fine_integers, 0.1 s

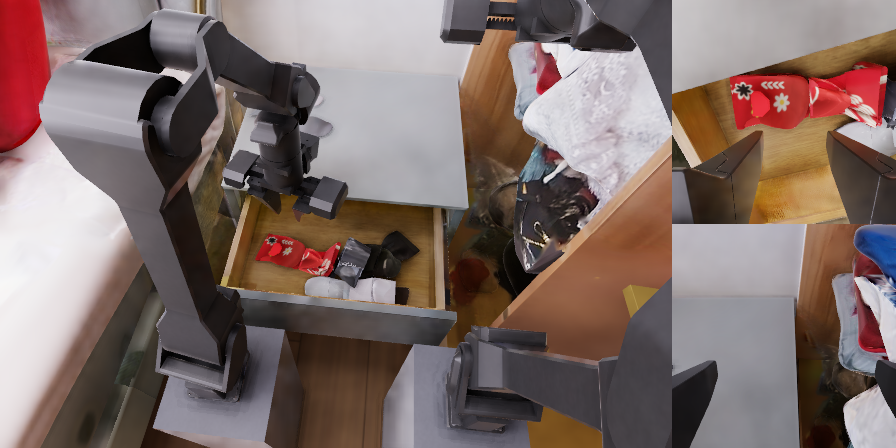R 353 -159 615, 77 -1 -64, -1 -100 1, 86. L 267 118 326, -4 0 -100, -28 -96 1, 35. Camera -108 0 879, 55 6 -84, 11 -99 0
35254,-15857,61502,28373,-28,13260,8586,26655,11806,32646,31069,-4446,-701,3473

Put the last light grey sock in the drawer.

35252,-15857,61489,28373,-30,13260,8570,26666,11794,34216,31069,-4437,-733,3491
